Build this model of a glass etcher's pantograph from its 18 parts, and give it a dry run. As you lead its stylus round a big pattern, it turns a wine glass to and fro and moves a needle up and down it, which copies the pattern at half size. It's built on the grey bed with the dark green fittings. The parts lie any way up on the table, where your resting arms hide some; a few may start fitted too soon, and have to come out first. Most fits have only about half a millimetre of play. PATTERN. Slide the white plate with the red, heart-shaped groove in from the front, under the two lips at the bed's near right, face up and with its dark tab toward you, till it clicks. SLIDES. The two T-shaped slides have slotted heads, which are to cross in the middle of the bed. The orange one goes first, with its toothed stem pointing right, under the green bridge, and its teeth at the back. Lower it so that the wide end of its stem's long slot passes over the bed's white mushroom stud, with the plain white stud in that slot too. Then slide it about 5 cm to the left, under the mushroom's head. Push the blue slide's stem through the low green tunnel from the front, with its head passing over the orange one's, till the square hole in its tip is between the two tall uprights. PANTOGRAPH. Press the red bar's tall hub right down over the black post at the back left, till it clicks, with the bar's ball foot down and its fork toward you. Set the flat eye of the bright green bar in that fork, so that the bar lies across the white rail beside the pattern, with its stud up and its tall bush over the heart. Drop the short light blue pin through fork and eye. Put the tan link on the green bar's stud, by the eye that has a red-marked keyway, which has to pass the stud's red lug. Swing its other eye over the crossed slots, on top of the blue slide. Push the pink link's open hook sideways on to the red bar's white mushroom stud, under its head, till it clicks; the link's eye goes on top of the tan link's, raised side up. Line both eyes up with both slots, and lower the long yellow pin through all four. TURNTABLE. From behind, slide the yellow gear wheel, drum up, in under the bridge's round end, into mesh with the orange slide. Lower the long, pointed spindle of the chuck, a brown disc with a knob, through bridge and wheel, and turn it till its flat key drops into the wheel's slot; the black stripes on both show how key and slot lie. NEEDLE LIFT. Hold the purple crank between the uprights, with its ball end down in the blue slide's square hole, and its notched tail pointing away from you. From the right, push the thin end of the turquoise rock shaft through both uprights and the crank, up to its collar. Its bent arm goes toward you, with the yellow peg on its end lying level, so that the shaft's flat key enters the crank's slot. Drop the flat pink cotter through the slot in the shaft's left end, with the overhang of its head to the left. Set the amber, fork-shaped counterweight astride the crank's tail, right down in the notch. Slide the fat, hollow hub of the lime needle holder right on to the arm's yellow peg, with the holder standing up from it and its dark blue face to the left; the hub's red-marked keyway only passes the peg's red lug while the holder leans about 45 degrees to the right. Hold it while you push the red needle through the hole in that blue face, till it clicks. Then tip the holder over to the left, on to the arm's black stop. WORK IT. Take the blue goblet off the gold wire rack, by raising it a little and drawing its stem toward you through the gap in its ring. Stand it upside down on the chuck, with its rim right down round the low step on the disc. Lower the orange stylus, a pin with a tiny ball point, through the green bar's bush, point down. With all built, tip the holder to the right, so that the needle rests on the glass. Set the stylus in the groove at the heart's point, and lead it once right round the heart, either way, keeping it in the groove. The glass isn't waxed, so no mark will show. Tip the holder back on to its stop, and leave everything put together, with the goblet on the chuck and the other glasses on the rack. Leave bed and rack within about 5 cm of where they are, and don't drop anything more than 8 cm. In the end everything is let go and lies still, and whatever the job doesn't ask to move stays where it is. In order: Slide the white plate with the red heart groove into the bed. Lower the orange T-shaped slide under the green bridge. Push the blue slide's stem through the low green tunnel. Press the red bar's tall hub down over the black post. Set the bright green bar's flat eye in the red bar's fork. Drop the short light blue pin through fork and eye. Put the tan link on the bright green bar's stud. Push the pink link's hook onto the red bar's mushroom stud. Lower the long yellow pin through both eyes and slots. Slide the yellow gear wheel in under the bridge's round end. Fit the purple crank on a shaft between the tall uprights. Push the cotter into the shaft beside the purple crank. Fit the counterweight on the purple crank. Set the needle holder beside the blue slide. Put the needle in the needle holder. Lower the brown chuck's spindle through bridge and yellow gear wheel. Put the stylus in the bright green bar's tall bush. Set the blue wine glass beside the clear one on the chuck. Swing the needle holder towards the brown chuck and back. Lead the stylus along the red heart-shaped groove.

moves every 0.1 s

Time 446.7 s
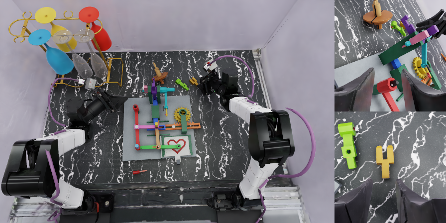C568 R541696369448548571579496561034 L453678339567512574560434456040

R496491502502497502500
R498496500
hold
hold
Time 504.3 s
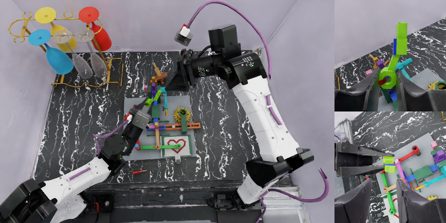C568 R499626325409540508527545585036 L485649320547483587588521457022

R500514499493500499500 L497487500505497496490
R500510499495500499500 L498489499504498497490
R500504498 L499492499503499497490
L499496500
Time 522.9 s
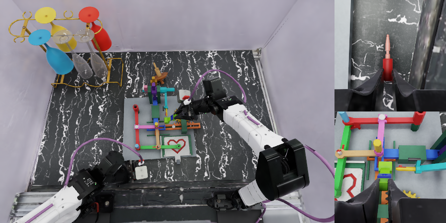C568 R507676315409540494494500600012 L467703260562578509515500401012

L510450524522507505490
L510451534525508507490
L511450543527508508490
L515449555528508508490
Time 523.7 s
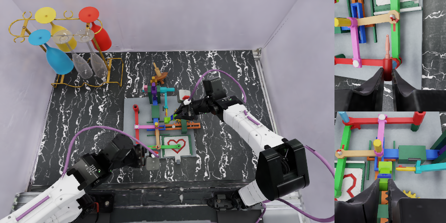C568 R507675315409540494494500600012 L474680283554578531497539408012

L514467541518506502490
L516468543518505501490
L518466547518505500490
L521462554520505500490
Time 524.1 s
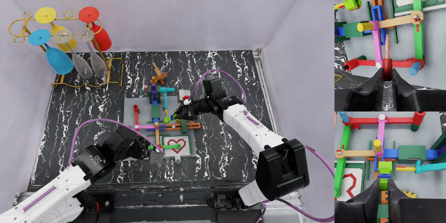C568 R507675315409540494494500600012 L476677292552577536490548413012

L519465547518505499490
L520466548521505499490
L520468549522506500490
L522467554524506500490
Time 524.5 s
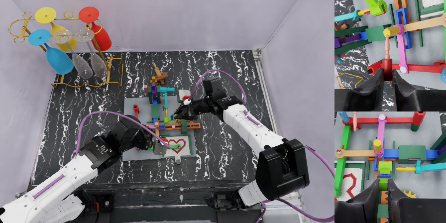C568 R507675315409540494494500600012 L479674302551575542484557419013

L522469558527507500490
L522471558530508501490
L520475552531509501490
L519479546531508501490
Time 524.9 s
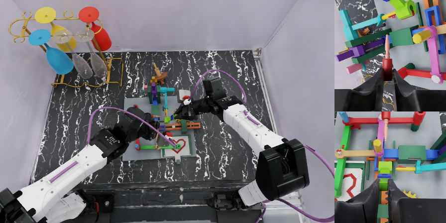C568 R507675315409540494494500600012 L483673315552568552475570433013

L515483536528507500490
L510490528525506501490
L507494522520504501490
L506492520518503500490
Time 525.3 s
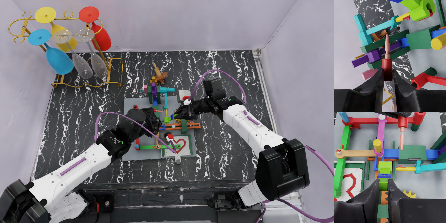C568 R507675315409540494494500600012 L485674320553561559468579447013

L509491517514502499490
L511492515511502499490
L510492513508501498490
L510494511506501499490
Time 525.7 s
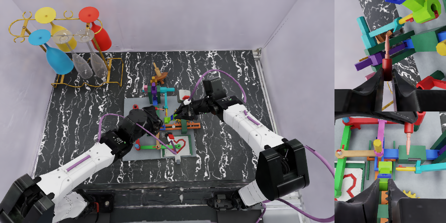C568 R507675315409540494494500600012 L486676322553558561467581452013

L510493510505501498490
L512493510505501498490
L513491509505501498490
L515490509505502498490
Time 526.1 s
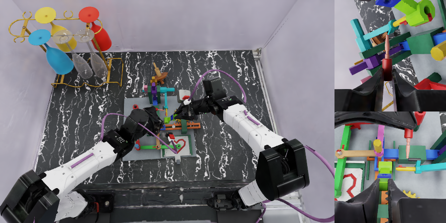C568 R507675315409540494494500600012 L487679322553560560465580451013

L516488509505502498490
L516485510506502497490
L515482511507502496490
L514478511507501496490
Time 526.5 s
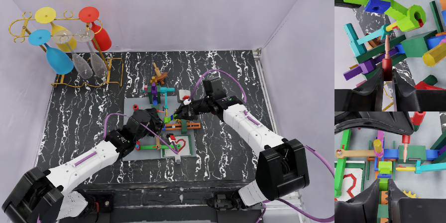C568 R507675315409540494494500600012 L487681322552562559463578450013

L513476511508501495490
L513477511507501495490
L513477511507501495490
L512479510507501496490
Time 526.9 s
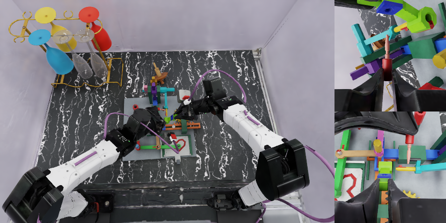C568 R507675315409540494494500600012 L489678324554559560465581453013

L508485507505501497490
L503494503
hold
L499502500
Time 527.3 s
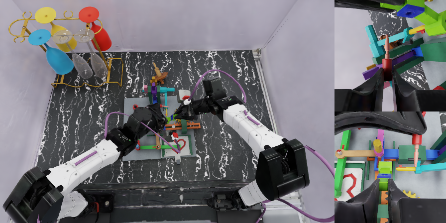C568 R507675315409540494494500600012 L491675325556555562466583456013

L499502500
L499502500
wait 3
R501500501
hold
R502499503499501500490
R502499504
R502499505
R502501505
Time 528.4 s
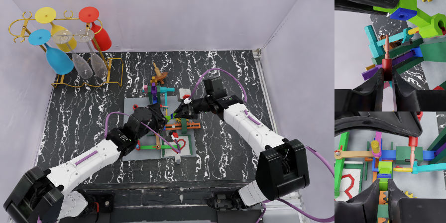C568 R507674316408540495494498600012 L491675325556555562466583456013

R502503504
R502505503497500500490
R502506504497500500490
R502507505
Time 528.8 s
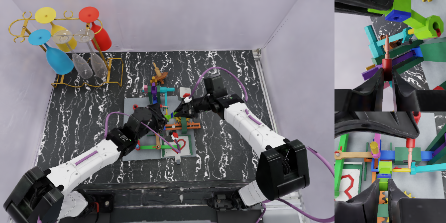C568 R507673317408540495494498600012 L491675325556555562466583456013

R502507505
R501508504
R501509504
R501508504
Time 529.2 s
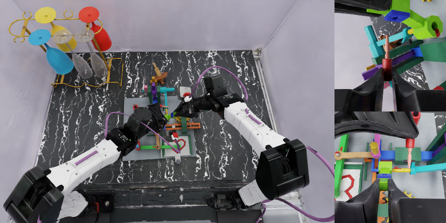C568 R507673317408539495494499600012 L491675325556555562466583456013

R501509504
R501508504
R501506503
R501502502
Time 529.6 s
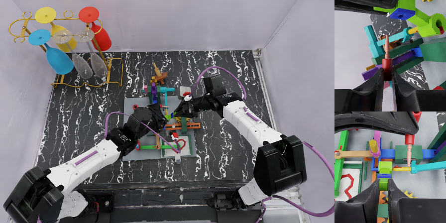C568 R507675317408539494494502600012 L491675325556555562466583456013

hold
hold
hold
R501500501
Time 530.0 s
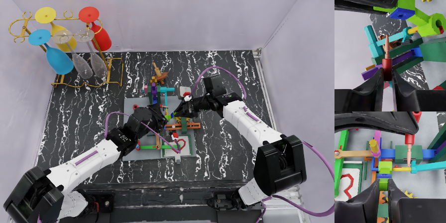C568 R507675317408539494494501600012 L491676325555556562466583456013

R501500500
R502500500
R502501500
R502501501
R502501502
R502501503
R502501505
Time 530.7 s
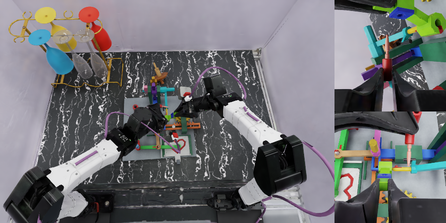C568 R507675317408539494493501600012 L491676325555556562466583456013

R501501505
R501501506
R501501506
R501500505
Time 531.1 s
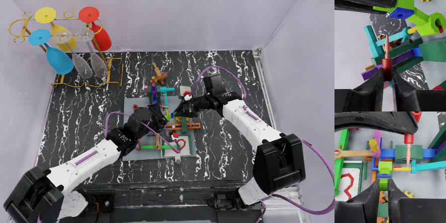C568 R507675318408539493493502600012 L491676325555556562466583456013

R501500505
R501500505
R501500505
R501500505
R501500505
R501499504
R501499504
R501499504
R501499504
R501499504
R501499504
R501499504
R501499503
R501499503
R501499503
R501499503
R501499502
R501499501
R501500499501501500490
R501500497
R501501495
R501501494
R501501494
R501499494
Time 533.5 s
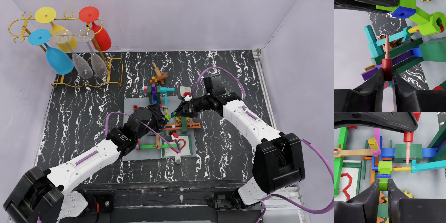C568 R507676318408539493493502600012 L491676325555556562466583456013

R501498494
R501498494
R501498494
R501498494
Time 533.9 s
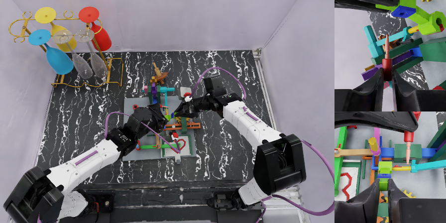C568 R507676318408539494494500600012 L491676325555556562466583456013

R500499495
R500500496
R499501496497500500490
R499501496497500500490
